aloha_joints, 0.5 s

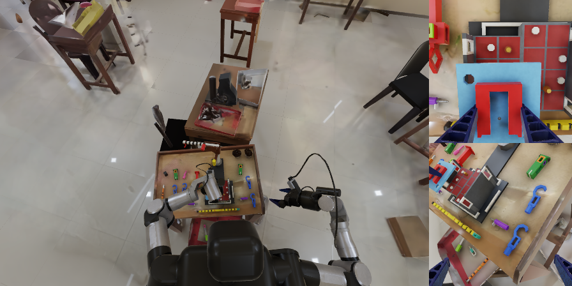R joints 8 -66 -19 -105 -110 70 -121, 341 -313 227, 41 66 -63, 57 -72 -39, 103. L joints -65 30 -53 -97 50 96 19, 405 39 137, 26 -1 -97, 2 -100 1, 44. Camera 51 19 1338, 50 -1 -87, -4 -100 -2
[-1.141, 0.530, -0.927, -1.690, 0.876, 1.680, 0.325, 0.42, 0.135, -1.155, -0.327, -1.831, -1.928, 1.224, -2.119, 1.00]

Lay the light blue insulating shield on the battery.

[-1.209, 0.409, -0.997, -1.447, 0.866, 1.568, 0.379, 0.00, 0.135, -1.155, -0.327, -1.831, -1.928, 1.224, -2.119, 1.00]
